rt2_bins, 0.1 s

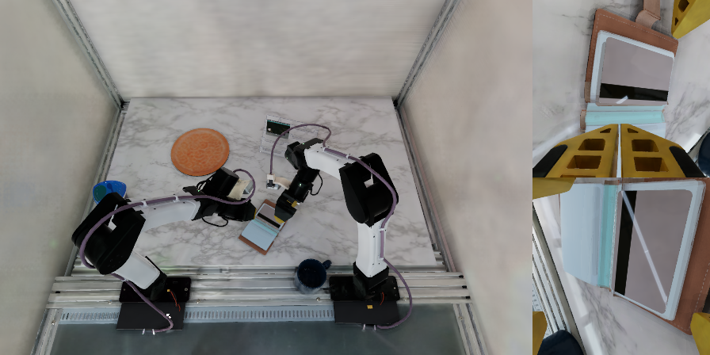R 222 -75 52, -47 42 -78, 71 -34 -61, 92. L 219 25 51, 11 -63 -77, -33 -75 57, 0. Camera -173 -10 954, 51 -1 -86, -1 -100 1

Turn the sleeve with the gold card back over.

0 128 128 128 128 128 128 0 128 128 128 128 128 128 255
